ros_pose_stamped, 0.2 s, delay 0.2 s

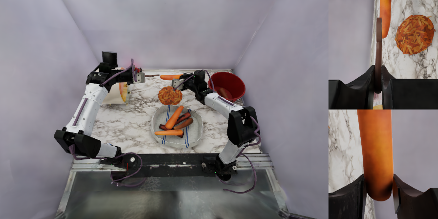R 504 -70 212, 73 59 -33, 42 -2 91, 37. L 377 163 337, 47 -79 -40, -75 -12 -65, 10. Camera -110 16 853, 49 3 -87, 7 -100 0
right_pose: {position: {x: 0.5037, y: -0.0702, z: 0.2116}, orientation: {x: 0.452, y: 0.680, z: 0.551, w: 0.173}}
right_gripper: {position: 0.0372}
left_pose: {position: {x: 0.3773, y: 0.1628, z: 0.3370}, orientation: {x: 0.511, y: -0.661, z: 0.546, w: 0.066}}
left_gripper: {position: 0.0097}

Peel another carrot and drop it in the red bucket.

right_pose: {position: {x: 0.5524, y: -0.0529, z: 0.2564}, orientation: {x: 0.209, y: 0.703, z: 0.667, w: 0.129}}
right_gripper: {position: 0.0000}
left_pose: {position: {x: 0.4196, y: 0.1072, z: 0.3386}, orientation: {x: 0.341, y: -0.758, z: 0.525, w: -0.182}}
left_gripper: {position: 0.0000}
